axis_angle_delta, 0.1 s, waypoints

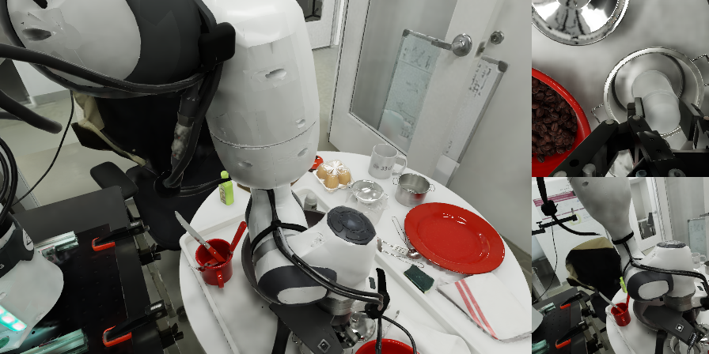R 472 -227 65, 0 2 -100, -23 97 2, 36. Camera 213 -458 751, 37 68 -64, 88 -48 0

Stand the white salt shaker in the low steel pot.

position: -0.2 -0.3 0.0; rotation: -0.95 0.30 0.01 1.0; gripper: 0.0
